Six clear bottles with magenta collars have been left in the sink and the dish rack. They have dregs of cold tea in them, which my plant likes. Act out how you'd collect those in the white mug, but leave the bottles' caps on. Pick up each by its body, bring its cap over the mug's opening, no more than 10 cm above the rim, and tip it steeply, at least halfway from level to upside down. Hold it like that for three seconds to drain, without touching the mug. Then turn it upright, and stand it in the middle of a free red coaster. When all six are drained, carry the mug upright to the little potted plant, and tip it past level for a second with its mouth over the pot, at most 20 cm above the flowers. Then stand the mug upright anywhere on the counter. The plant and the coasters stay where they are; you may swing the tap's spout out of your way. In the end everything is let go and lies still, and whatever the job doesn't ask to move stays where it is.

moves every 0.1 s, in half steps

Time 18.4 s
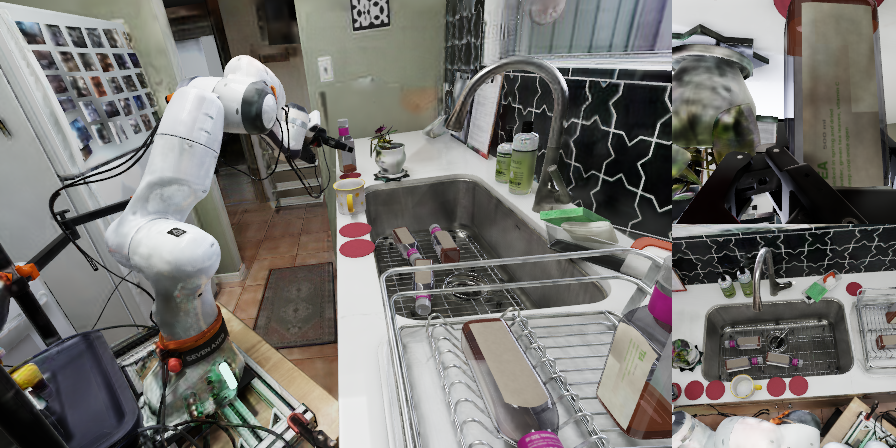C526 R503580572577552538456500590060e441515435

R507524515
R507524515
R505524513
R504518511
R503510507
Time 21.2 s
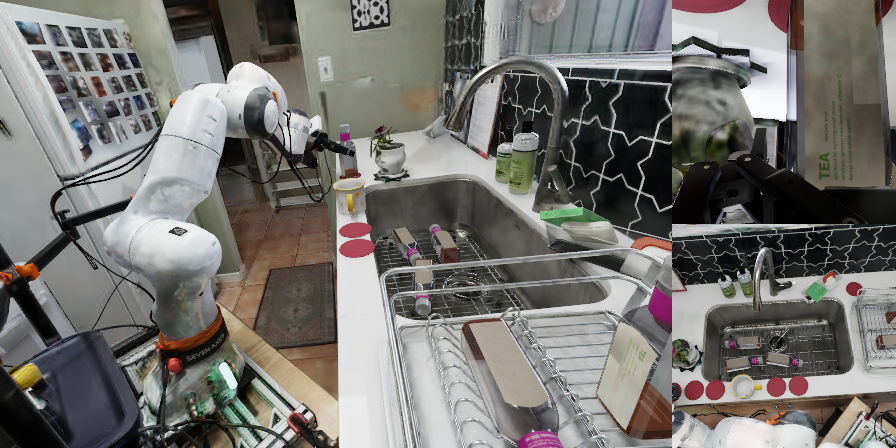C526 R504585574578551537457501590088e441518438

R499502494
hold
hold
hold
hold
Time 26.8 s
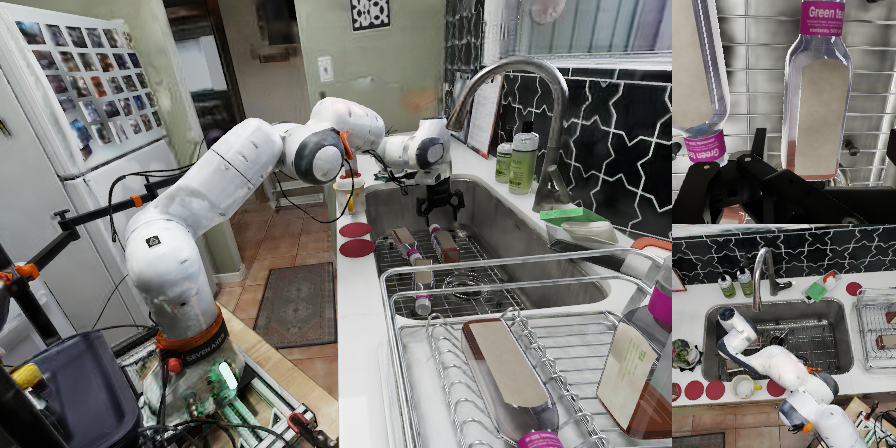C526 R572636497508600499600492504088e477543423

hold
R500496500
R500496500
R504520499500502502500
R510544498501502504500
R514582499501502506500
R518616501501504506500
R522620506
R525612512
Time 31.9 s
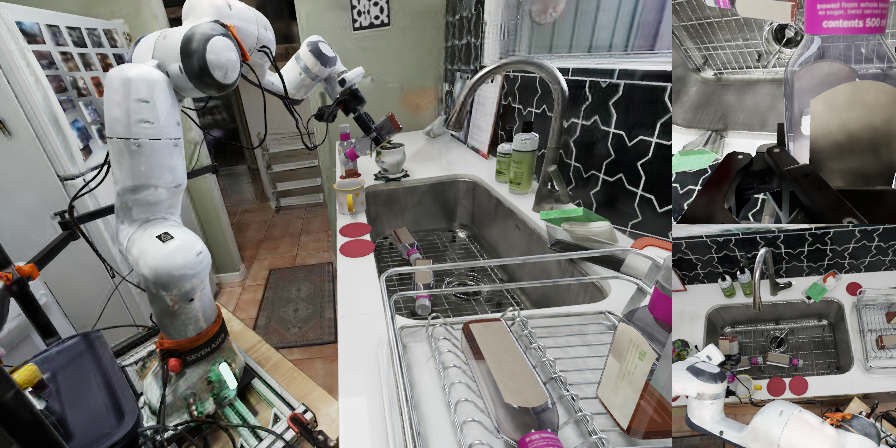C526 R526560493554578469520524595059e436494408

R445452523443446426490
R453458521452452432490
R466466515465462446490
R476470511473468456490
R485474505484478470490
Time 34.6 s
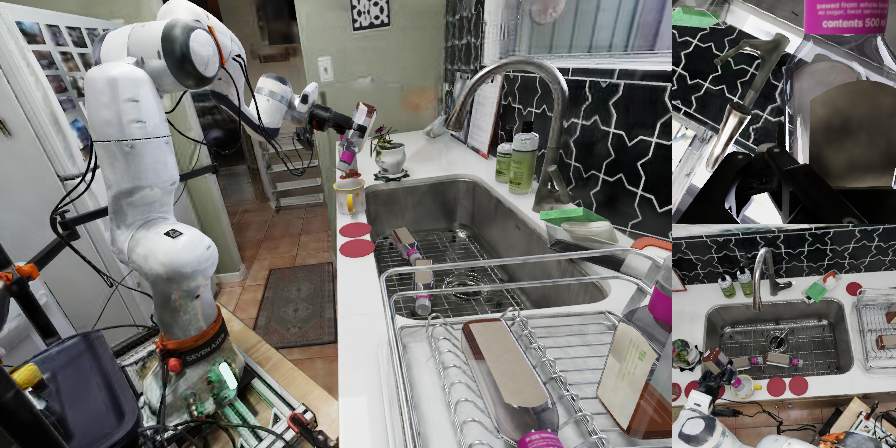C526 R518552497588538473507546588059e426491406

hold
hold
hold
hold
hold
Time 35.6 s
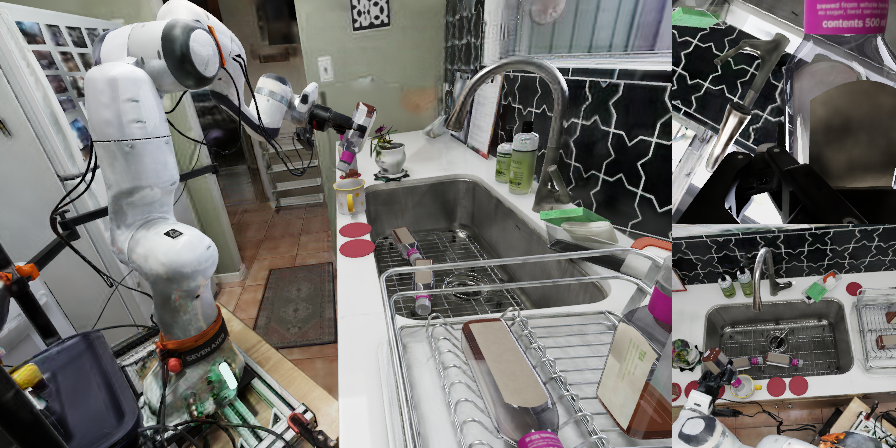C526 R518552497588538473507546588059e426491406

hold
hold
hold
hold
hold
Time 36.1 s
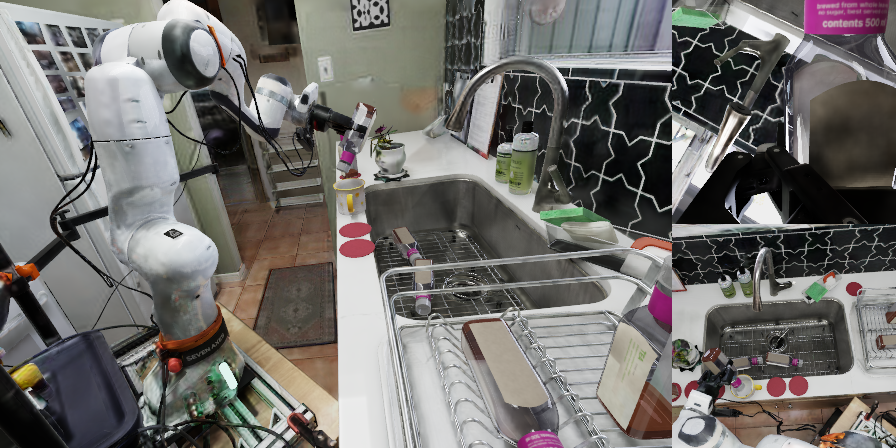C526 R518552497588538473507547588059e426491406

hold
hold
hold
hold
hold
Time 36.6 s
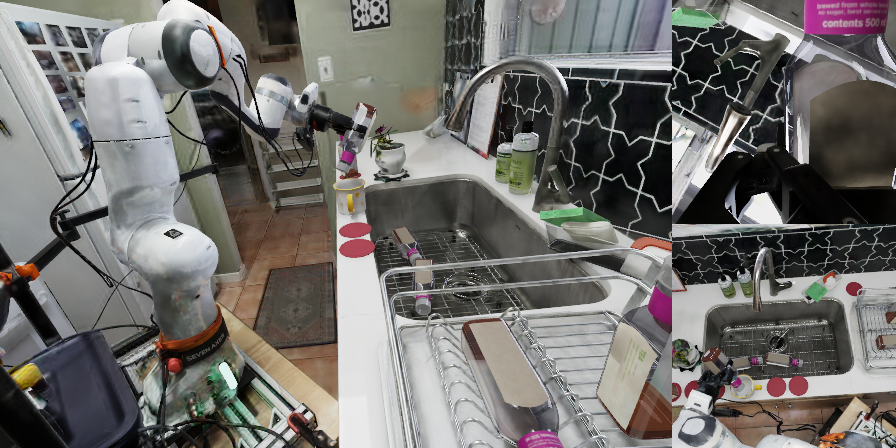C526 R518552497588538473507547588059e426491406

hold
hold
R496500513488490500490
R493502526473480499490
R487506549446462496490
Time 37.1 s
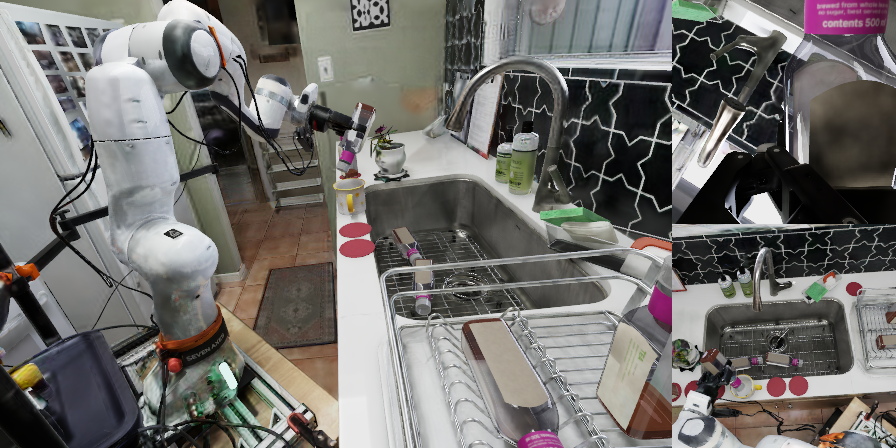C526 R518552500590537475502552585059e427491407

R480510567427448494490
R471518583409438491490
R466520590398434489490
R463522595389434487490
R463520595387436483490
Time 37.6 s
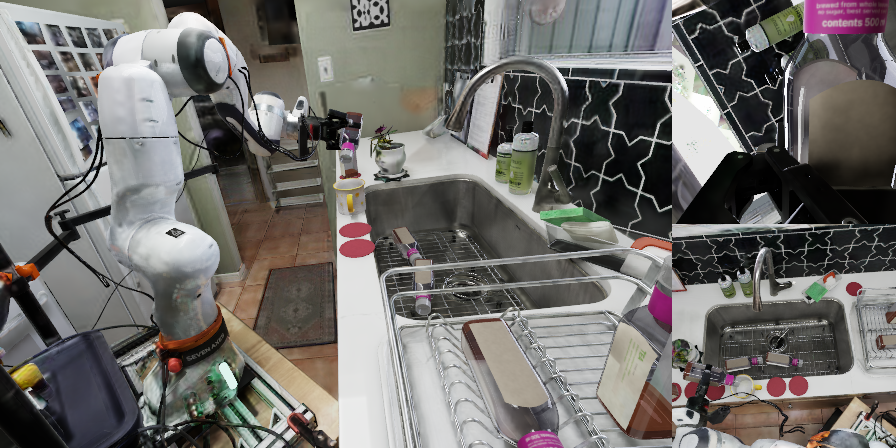C526 R513556517597524495480590539059e428493412

R465522590384440478490
R466524588383442474490
R469526583382446468490
R470528579383450464490
R475528572382454460490
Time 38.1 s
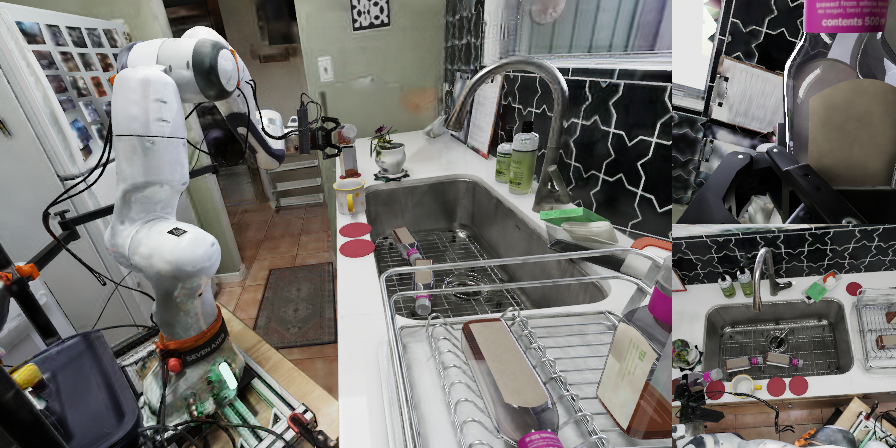C526 R507561534598512518496592462059e430497418

R479530569383458455490
R486530564383462451490
R491532561384464449490
R500540553389472450490
R505546548392480449490
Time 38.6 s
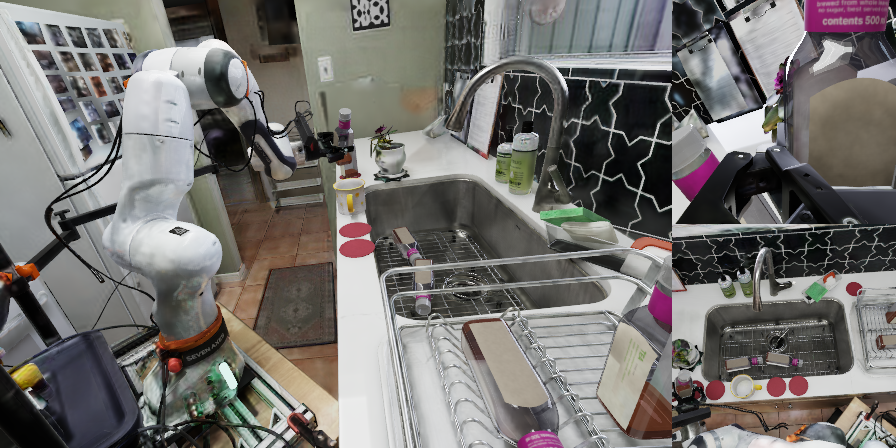C526 R505569545594503534530539413059e432501423

R508560539415486459490
R504574534435492468490
R503572526459494479490
R500564520477496486490
R499546515488498490490
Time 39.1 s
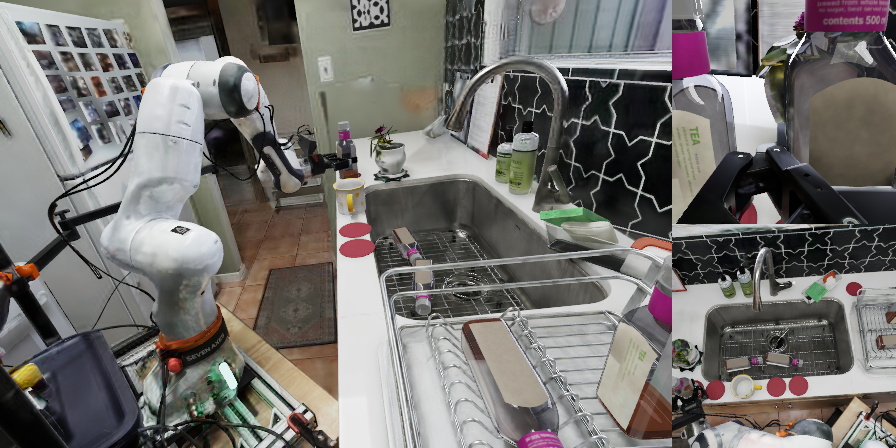C526 R506584548592503538538503407059e434506429

R498530511494500491490
R498512509498500490490
R498498509498500492490
R498490509500498492490
R497486507500498492490
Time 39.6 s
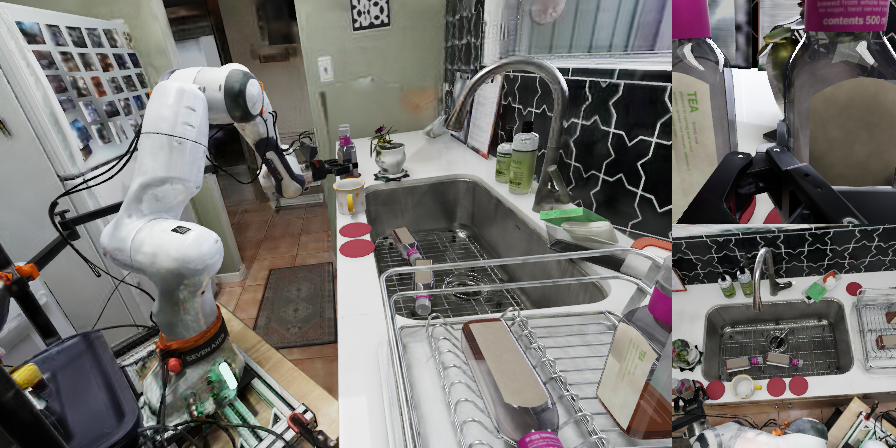C526 R507588549593503538538501407059e435509432

R497486505500498492490
R497488505501498494490
R496490503
R496494503
hold
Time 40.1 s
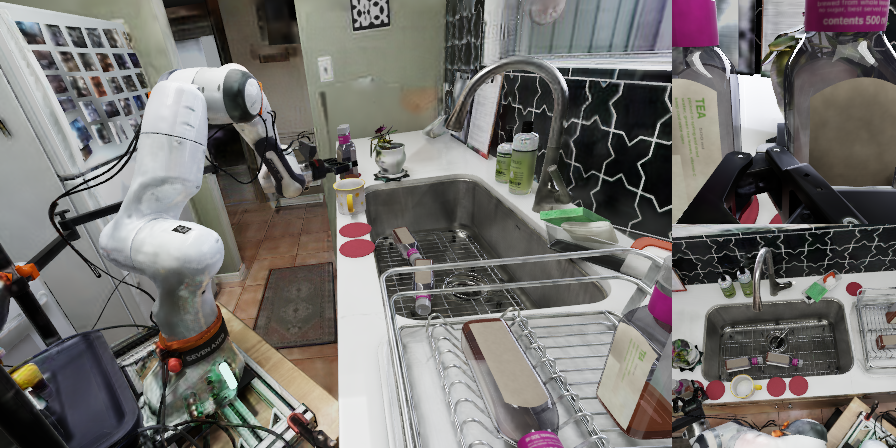C526 R506586550592501538538500408059e434509432

hold
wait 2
R510500500
R521500502
R519508502
R513518504
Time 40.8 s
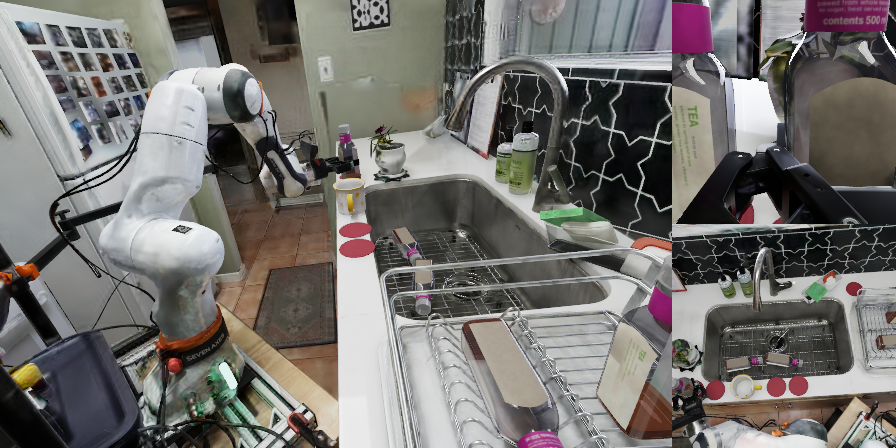C526 R508585549592499538538499408059e435509433

R507526505
R503530506
R503524506500500502528
R503516504500500502528
R503508504500500502528
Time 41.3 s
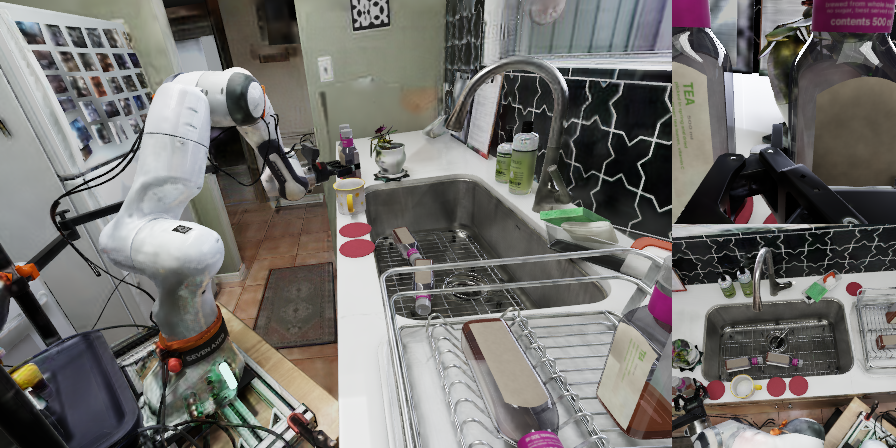C526 R508589550592500538538499408070e435511434

R502504502502500502521
R502504502500500502513
R500506500
R500508500
R500508500
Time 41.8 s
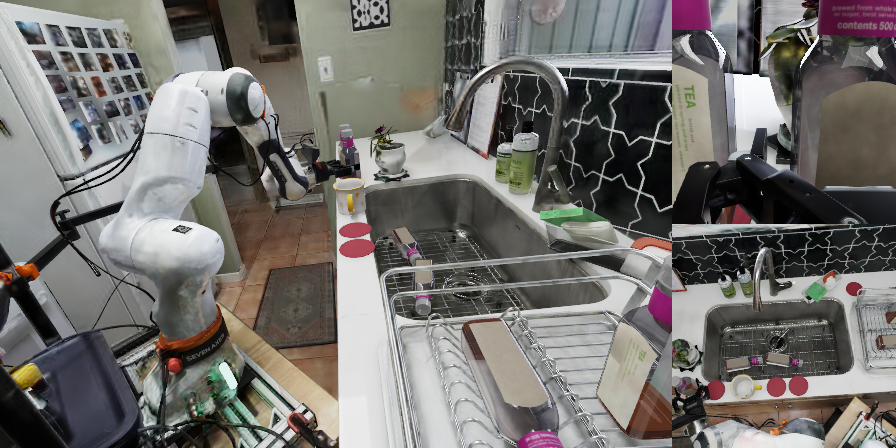C526 R509589550592500538538499408087e435511434

R500506500
R502504500
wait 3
R484476493
R467448486
R443428468501500506500
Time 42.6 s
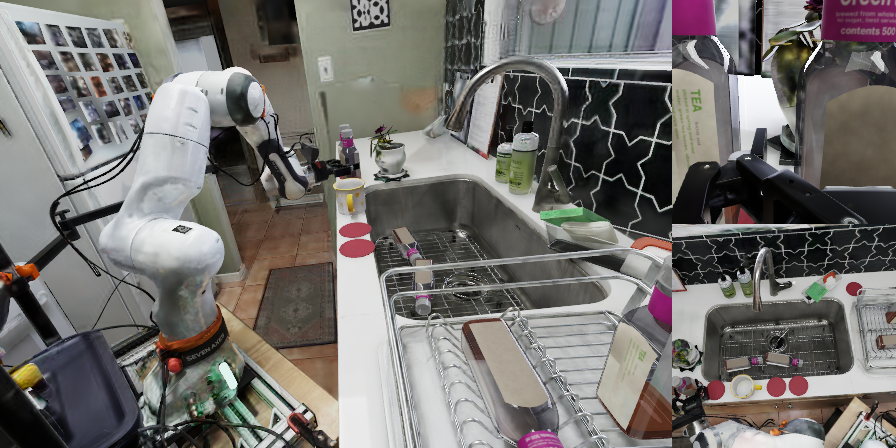C526 R507587551592500539539500408087e434510433

R421414450502502508500
R428418422502506522500
R442428401503508534500
R486442372510516561500
R520452350518522580500
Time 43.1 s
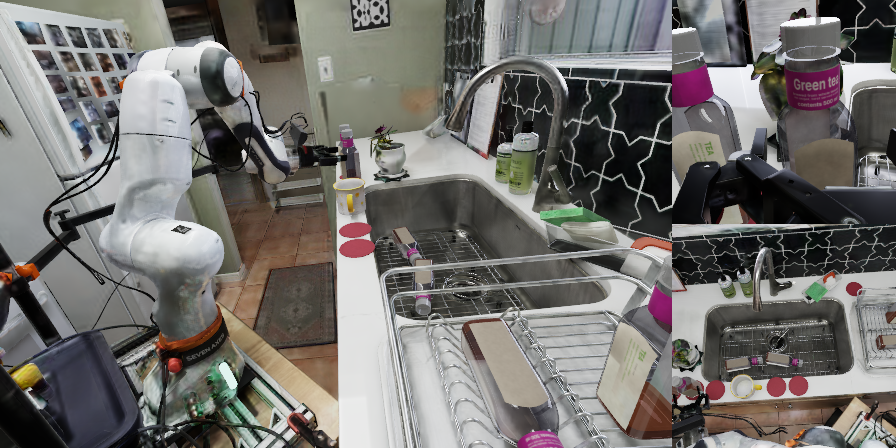C526 R499576541593518533531515406087e429499420

R550460340526532593500
R562466337533538597500
R561480350537544595500
R555492365540546590500
R548506379543548583500
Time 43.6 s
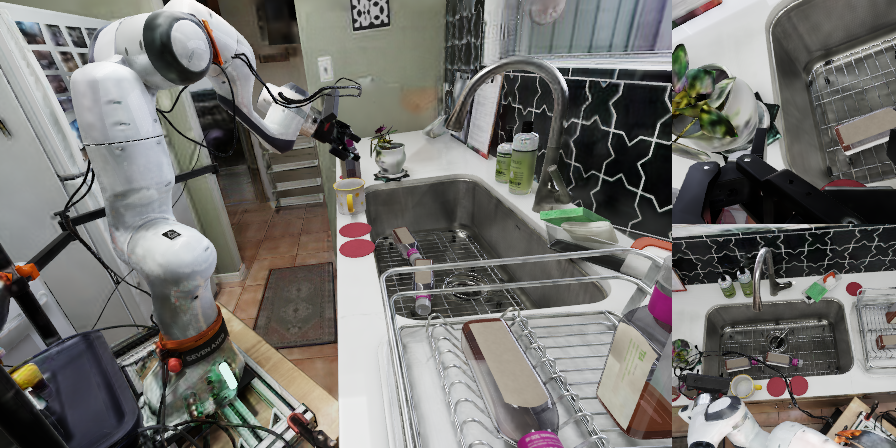C526 R514570516573565519484544412087e427489400

R546516389544548579500
R547522393547552576500
R551524394551554574500
R552532398552554569500
R550540403553554565500
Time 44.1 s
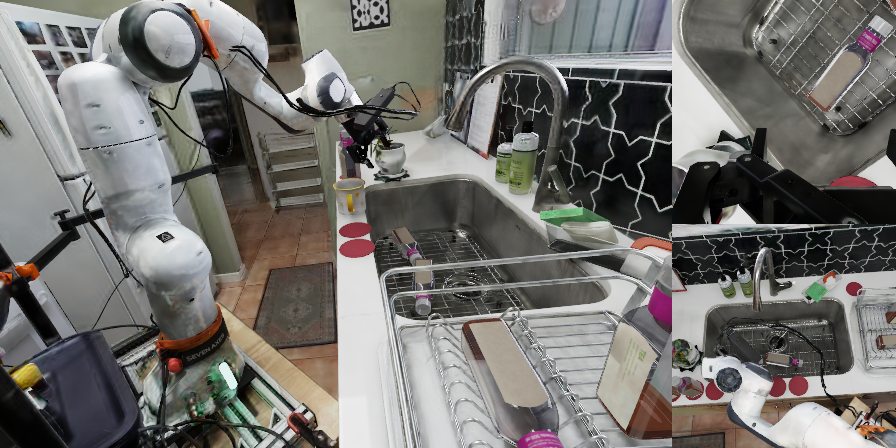C526 R528574498541588524432547444087e429488395

R547562416551550563500
R545580426549546562500
R543616451544538561500
R547644470538532560500
R542668494531522555500
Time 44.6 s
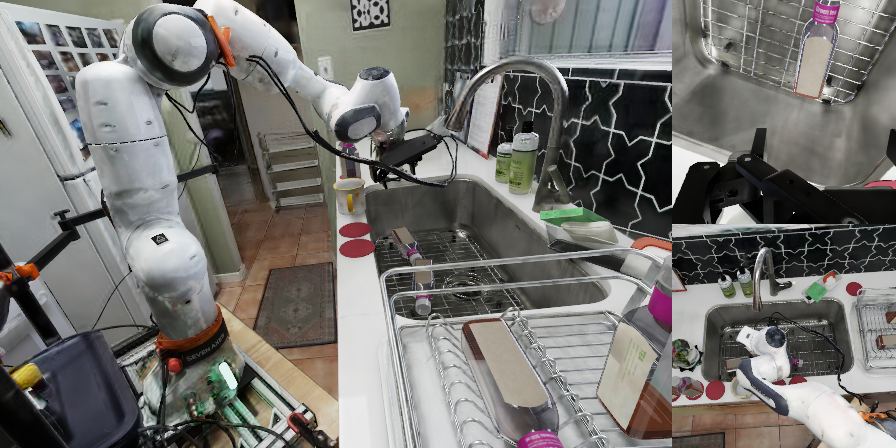C526 R539592484515589543405525482087e438491397

R540674515524514552500
R535672534521506543500
R530668547519500537500
R520648553516498528500
R515630554514496520500
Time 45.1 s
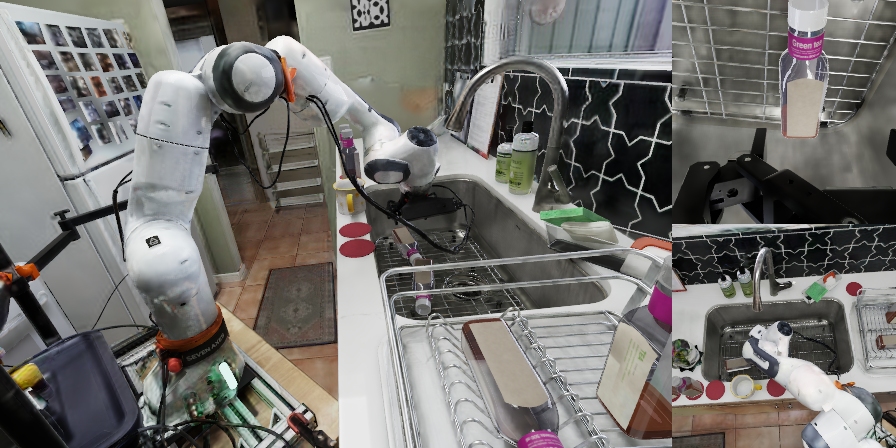C526 R545625485497587550400502491087e458504407

R508596549512496512500
R502568544509494506500
R503532534509496502500
R503508524508496500500
R501494518508496498500
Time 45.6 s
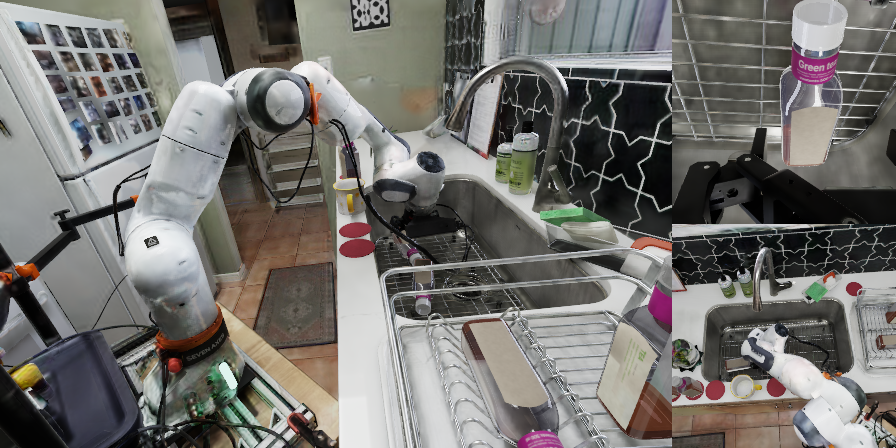C526 R545638490493585552400498490087e466513412

R498490513506496499500
R496492511506496499500
R494494509506496501500
R493496505
R494498503
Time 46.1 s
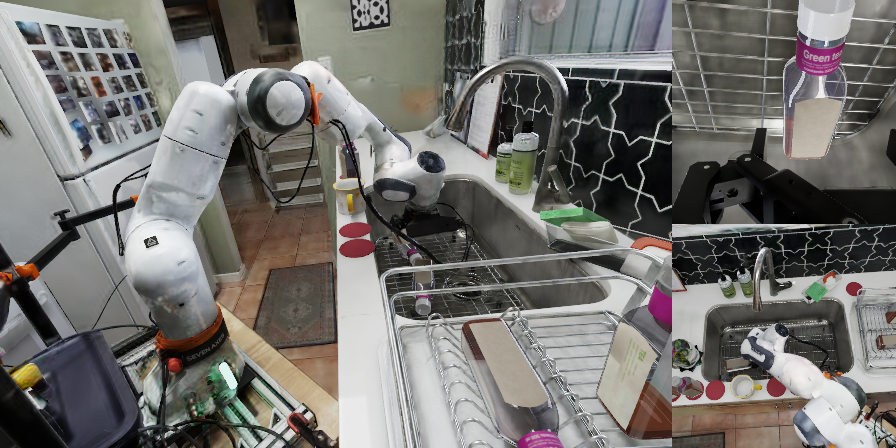C526 R546637492493584554401499489087e466513411

R494498501
R494500499
R494500499
R496500499
hold
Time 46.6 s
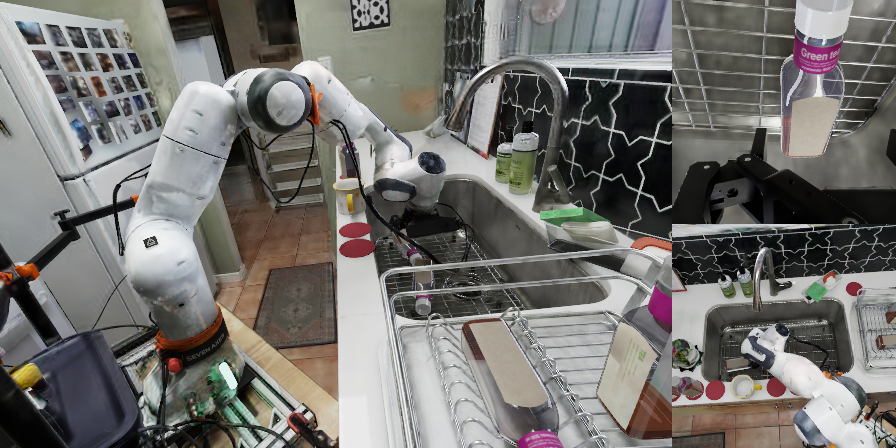C526 R545637492492584554401498489087e466513411

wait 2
R498520511
R496542523500498500500
R494576544
R498602562500496498500
R504606564
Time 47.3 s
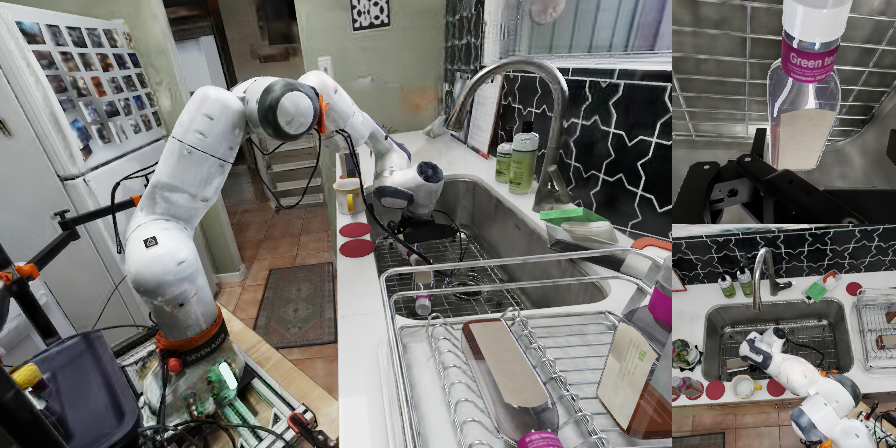C526 R542645497489583555401496486087e469518414

R512600561
R516580552499502494500
R519560543499504494500
R520534531498504492500
R518518521498504492500
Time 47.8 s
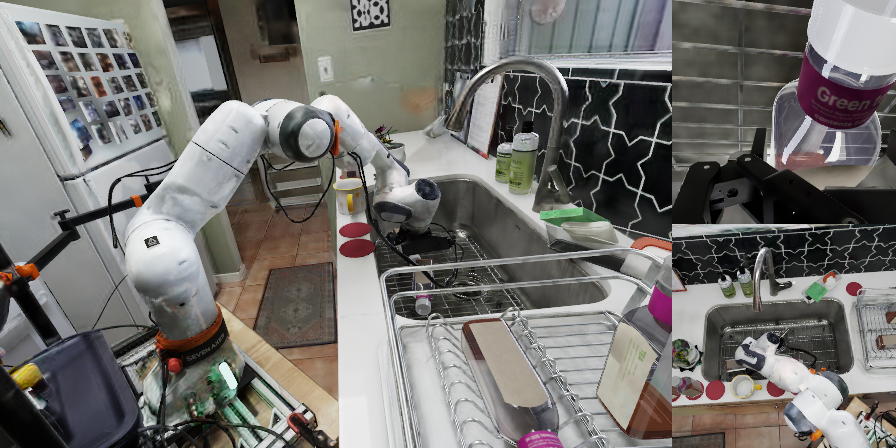C526 R541658503488583555401495485087e474529419

R517508513498502492500
R514504510497502494500
R512504508497502494460
R509506506497502494460
R509508502497502494460
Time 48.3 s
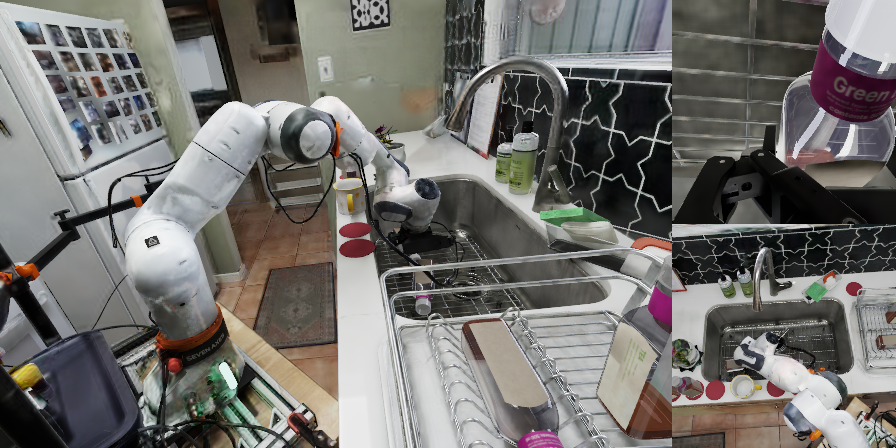C526 R543657505490583555401497486071e474529419

R504508501497502496460
R504506499498502498460
R502506498498502500460
R501506496498502500460
R501506496498502500460
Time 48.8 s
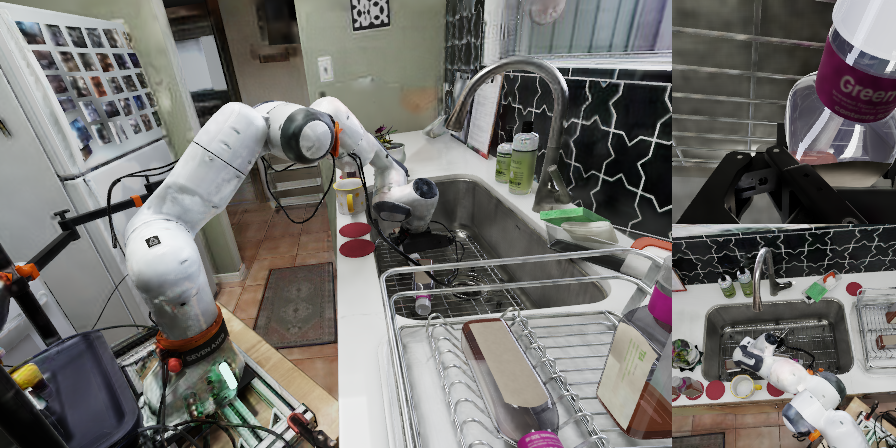C526 R543658505491583554401499486060e473530420

R501506496
R501506496
R501506496
R501506496
R501486496
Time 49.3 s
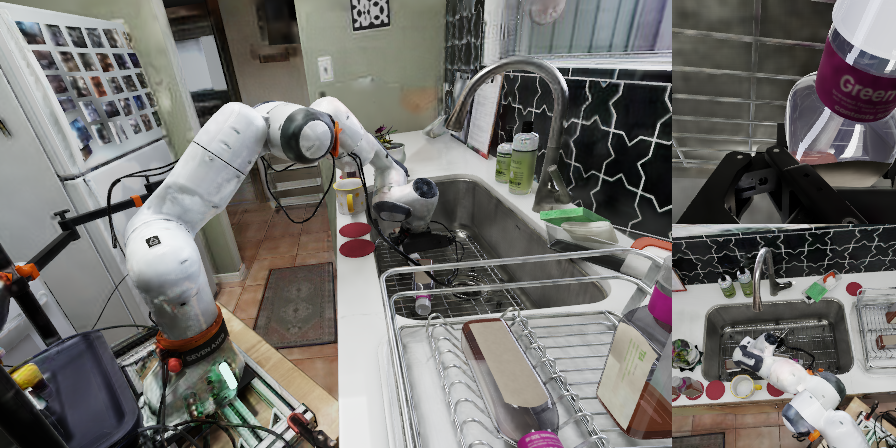C526 R543658505491584554401498486060e473530420

R501466496
R499430496
R498396498
R492344500502498498490
R482308499502496498490
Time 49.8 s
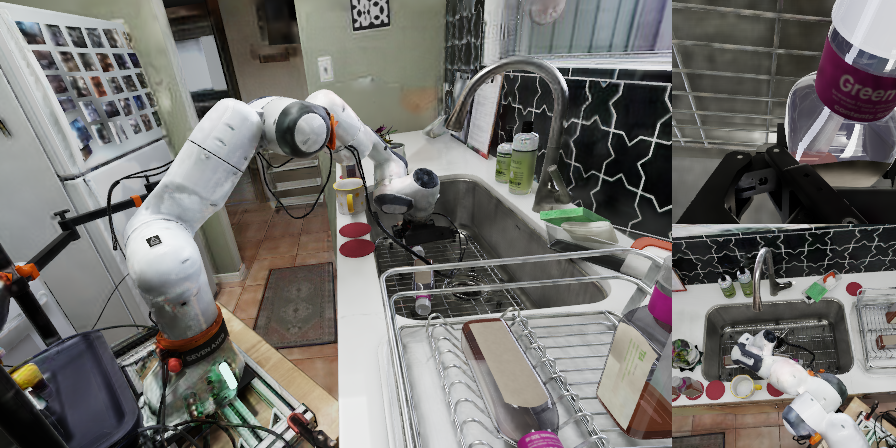C526 R547648506495584554401501489060e471525419

R464286493502496500490
R450280485502496502490
R437284478501496506490
R426292476500496512490
R413300474500498522490
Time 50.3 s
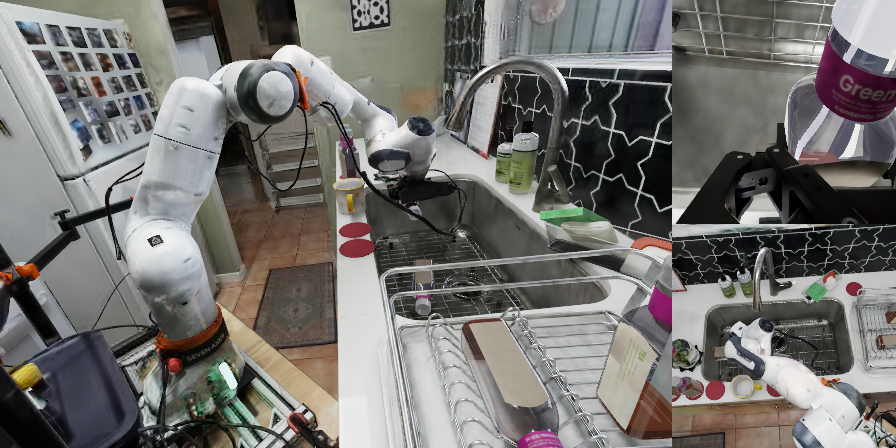C526 R545612509496582557400501491060e460508412

R404308476499500529490
R390316480501502538490
R381324484503502546490
R364338490509502555490
R355346496516500560490
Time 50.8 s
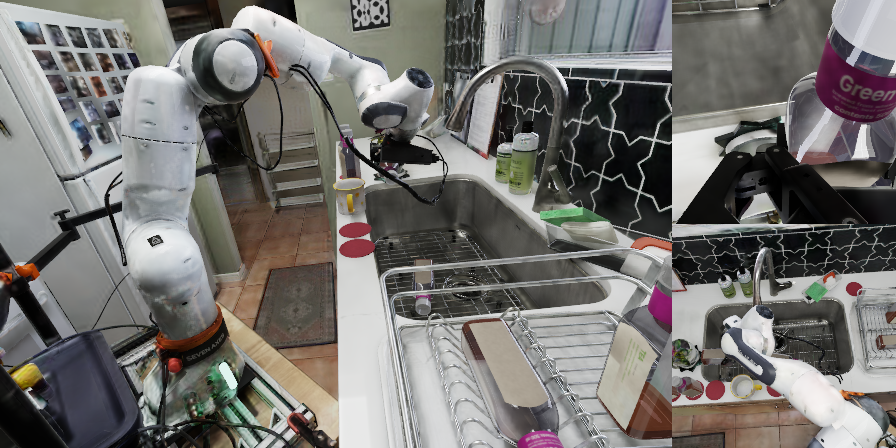C526 R529582510477576561403475495060e450498404

R351358500541496565490
R349368501562490569490
R373386484584486563490
R396400469596484553490
R425416460595488541490
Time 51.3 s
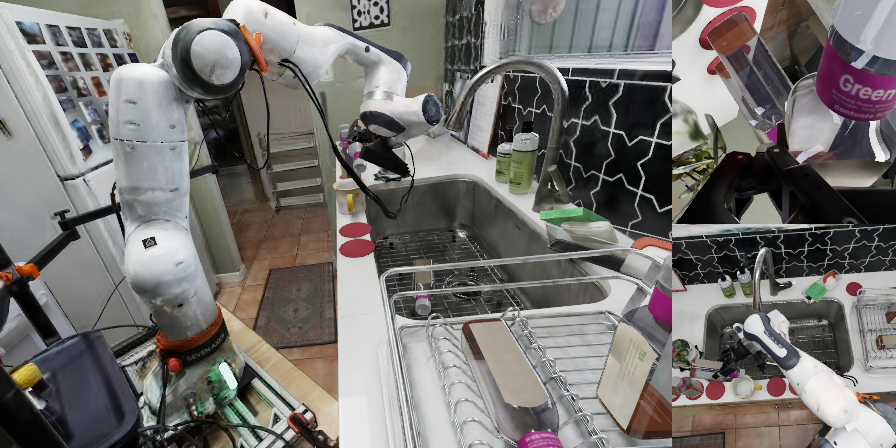C526 R509563512451529582422444473060e448495399

R441426460592492531490
R453436468576496522490
R459442477562498516490
R464448484542496508490
R469452488527496501490
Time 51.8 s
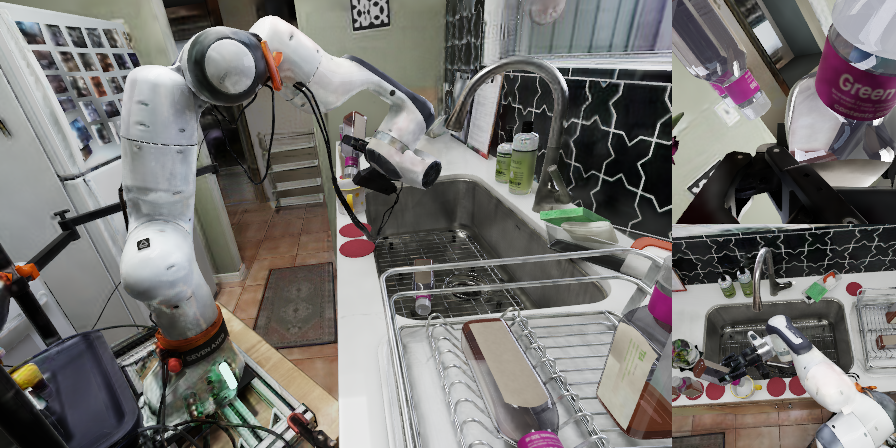C526 R505559509449490586430447452059e454498398

R473452489518496499490
R477452488514496497490
R477454486514496497490
R479454486512496498490
R483462487510498498490
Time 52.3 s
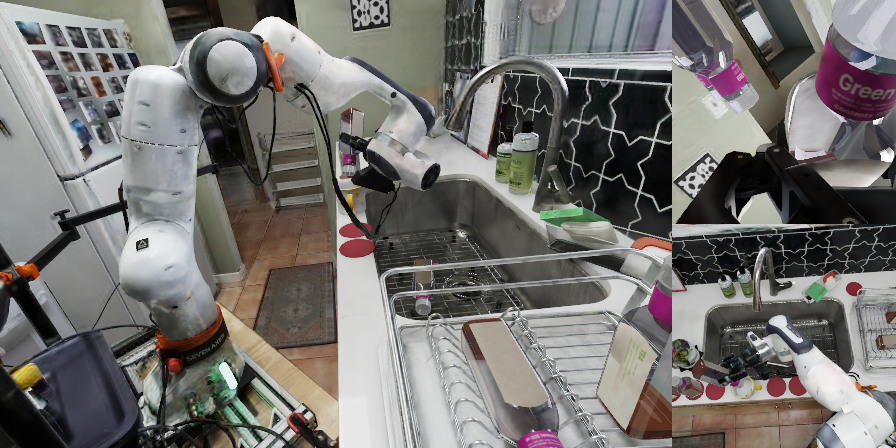C526 R503556508448486584431449449059e455498398

R486474490
R488486492
R491496496
R496502499
R500504500
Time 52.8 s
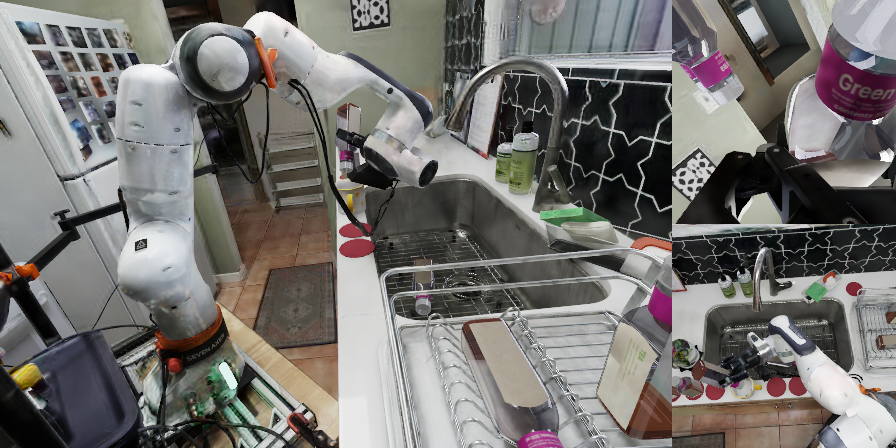C526 R501552507448484584430451447059e453497396

R502504502
R502502502
R504502501
R504502501
R502502502
R502502502
R502502502
R502502502
R502502502
R502502502
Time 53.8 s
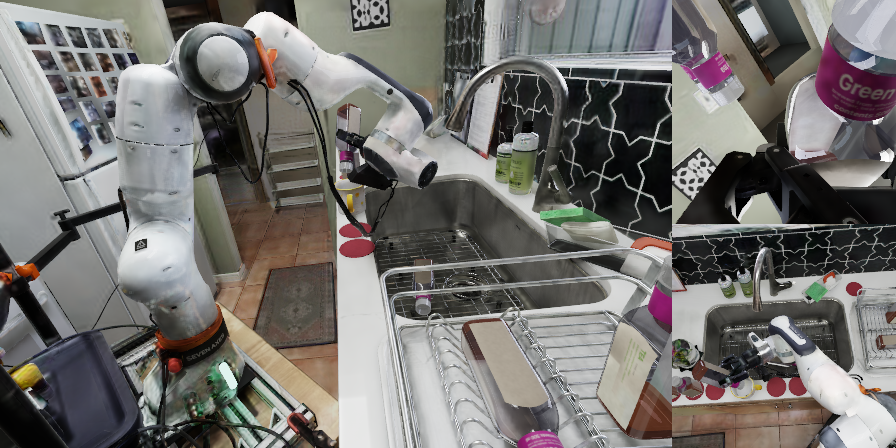C526 R501553507448484584430451447060e453496396

R502502502
R502502502
R502502502
R502502502
R502502502
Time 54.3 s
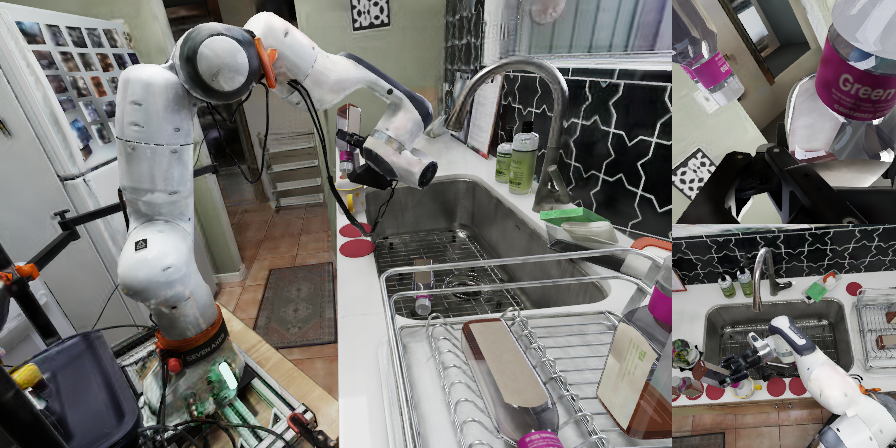C526 R501553507448484584430451447060e453496396

R502502502
hold
R502502502
hold
hold
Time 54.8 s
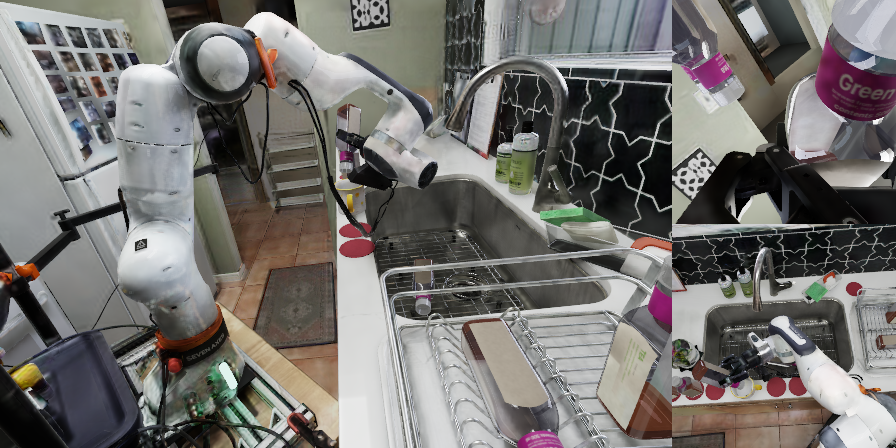C526 R501553507448484584431451448060e453497396

hold
hold
hold
hold
hold
